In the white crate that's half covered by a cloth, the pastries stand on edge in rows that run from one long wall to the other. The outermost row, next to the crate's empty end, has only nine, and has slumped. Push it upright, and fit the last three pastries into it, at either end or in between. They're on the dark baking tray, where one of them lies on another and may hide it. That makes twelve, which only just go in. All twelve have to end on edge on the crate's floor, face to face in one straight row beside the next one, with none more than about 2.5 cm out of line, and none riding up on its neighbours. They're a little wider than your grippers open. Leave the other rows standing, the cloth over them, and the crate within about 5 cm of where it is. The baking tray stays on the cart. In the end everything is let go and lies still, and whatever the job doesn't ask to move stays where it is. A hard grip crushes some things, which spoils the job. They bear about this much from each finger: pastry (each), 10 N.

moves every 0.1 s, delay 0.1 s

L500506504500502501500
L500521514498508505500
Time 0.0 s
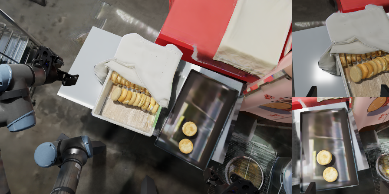C577 R573696219527589537582498443088 L423696322528588539582499443087

L501546528497517511500
L505577541495528518500
L511610550493540525500
L511595541494534521500
L519617538493542525500
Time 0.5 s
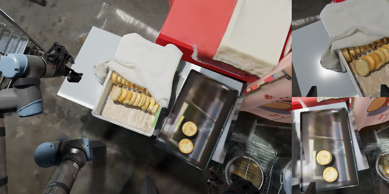C577 R573696219527589537582498443088 L423712331523592530568507427087

L527636531491548527500
L523612522493539522500
L529630513492546525500
L532639500491550527500
L526612496493541521500
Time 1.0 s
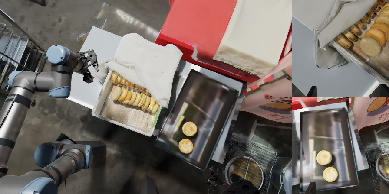C577 R573696219527589537582498443088 L430748340509598515528512405087

L526618486492544522500
L523612478492542521500
L520604474492540520500
L515584476493533517500
L510557482495523512500
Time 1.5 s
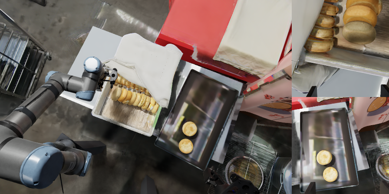C577 R573696219527589537582498443088 L438783336491599507481505402087

L506534488497514507500
L503518494498507504500
L501508497499503502500
L500504499
hold
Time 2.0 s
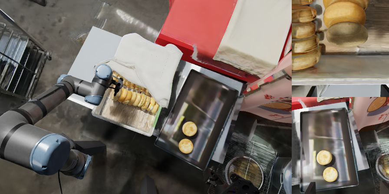C577 R573696219527589537582498443088 L440794333484599506466500406087

hold
hold
hold
hold
R501505502500497500475 L501504500501500500460
R502510504499494500475 L501510500501500500460
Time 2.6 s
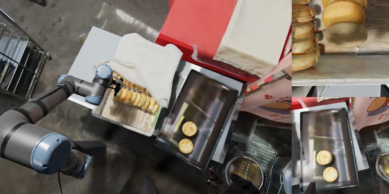C577 R573696219527589537582498443088 L440795333483598505465499406087

R503514506499491500475 L501515499501500501460
R504518507498489500490 L500519499
R505519508498488500492 L500521499500500502460
R505520508498487499500 L500522499500500502460
R505521509498487499500 L500522499500500502473
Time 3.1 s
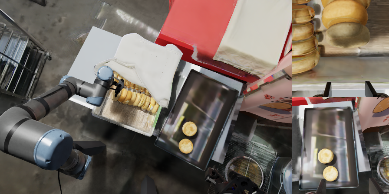C577 R573700221524589539587498451063 L440799333482598506465500406049

R505521509498487499500 L500522498501500502477
R505521509498487500500 L500522498501500502480
R505521508498487500500 L501522498501500502490
R505521508498487500500 L501522499
R505521508498487500500 L501523499
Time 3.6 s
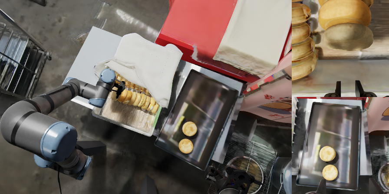C577 R575706223519590540593496463063 L440805333480598507465500406024

R505521508498487500500 L500523499500500501500
R505521508499487500500 L500523499
R505521508499487499500 L500522499500500501500
R505521508499487499500 L500522499
R505521509498487499500 L500522499
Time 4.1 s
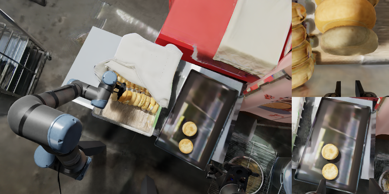C577 R576712226514590540597496477063 L440812332479598507465500406024

R505520509498487500500 L500522499501500501500
R505520509498487500500 L500522499
R505520508498487500500 L500523499
R504521508498487500500 L500523499
R504521508498487500500 L500523499
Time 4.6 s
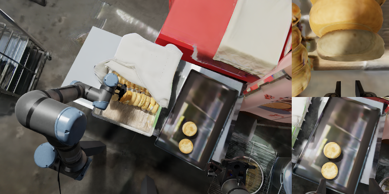C577 R578718228509591540599495490063 L440819332479597508465500406024

R504521508498487499500 L500522499500500501500
R505521508498487499500 L500522499
R505521508498487499500 L501522499
R505521508498487500500 L502521499
R505521508498487500500 L506518498499500498500
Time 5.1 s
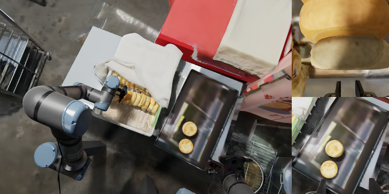C577 R579724231504592539600494504063 L440825332478597508465500406024

R505521508499487500500 L509515497498500495500
R505521508499487500500 L514510495496500489500
R505521508499487500500 L517507494494500484500
R505521508498487500500 L518504493493500482500
R505521508498487499500 L520502492493500480500
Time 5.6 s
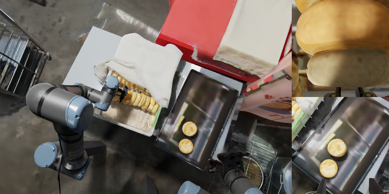C577 R580730233499593538598494517063 L443830331485599505465500406024

R505520508498487499500 L520500493494500482500
R505519509498488499500 L520500493495500485500
R504514507499491500500 L516499495496500489500
R504514506499491500500 L515499495497500491500
R504513506499492500500 L514499495497500493500
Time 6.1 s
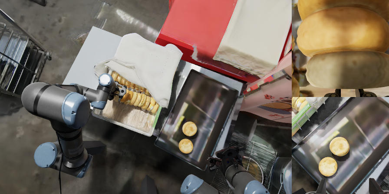C577 R582736235495593535595494530063 L449830329502600499464500407024

R503512505499492500500 L512500495497500494500
R503512506499492500500 L511500495498500495500
R503511505499492500500 L509500496499500497500
R503510505499493499500 L508500497
R503509505499493499500 L507500498
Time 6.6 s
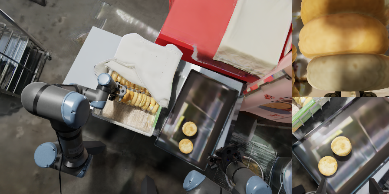C577 R582740237492594534593495538063 L452830328507600497464500407024

R503509504500494499500 L507501497
R503508504500495500500 L506500498
R503508504500495500500 L506500498
R502507503500496500500 L506500499
R502506503500496500500 L505500499
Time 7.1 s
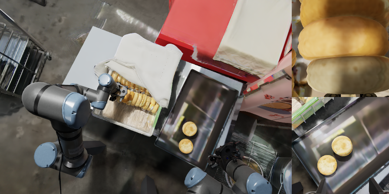C577 R583743238490594533590495543063 L453830327507600497464500407024

R502505503499496500500 L505500499
R502504503499497500500 L504500499
R502504502499497500500 L504500499
R501504502 L504500499
R501504502500497500500 L504500499
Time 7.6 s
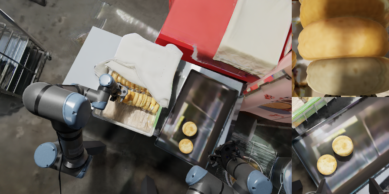C577 R583745239489594532588495547063 L454831327507600497464500407024

R501504502 L504500499
R501503502 L504500499
R502503502500498500500 L504500499
R502503502500498500500 L504500499
R502504502500497500500 L504500499
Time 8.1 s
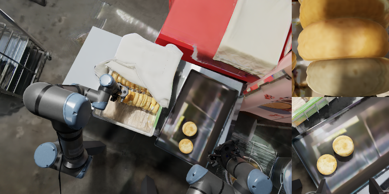C577 R584746239488594531587495549063 L455831326507600497464500407024

R502503502 L504500499
R502504502500497500500 L504500499
R501503502 L504500499
R501502501 L503500500
L503500500
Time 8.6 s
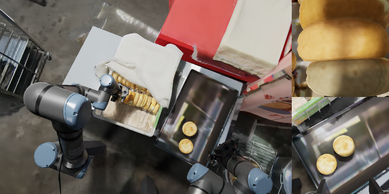C577 R584747240487594531586495551063 L455831326507600497464500407024

L502500500
L502499500
L502499500
L502499500
L502499500
L502499500
L502499500
L502499500
L502499500
L502499500
L502499500
R501505502499498500500 L500499501
R502510504499495499500 L497499502
R503515506499493499500 L495499502
R504518507499492499500 L493499503
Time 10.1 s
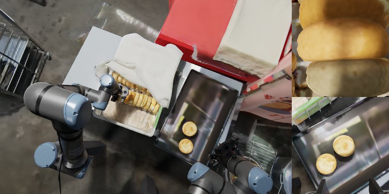C577 R584748240487594530585495553063 L455831326507600497464500407024

R504519508499491499500 L496499501
R505520508498491500500 L500499500
R505520509498490500500 L504499499
R504520509498491500500 L507500498
R503516507499493500500 L507500498
